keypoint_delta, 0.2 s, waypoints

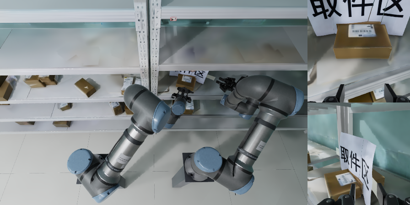R 486 976 760, -71 21 68, 69 -2 72, 36. L 224 1067 688, 23 65 72, 95 1 -31, 62. Camera 1143, 1 86 50, 100 -1 0

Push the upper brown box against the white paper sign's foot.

R506501485504499506507499504 L491479473497500502505501499
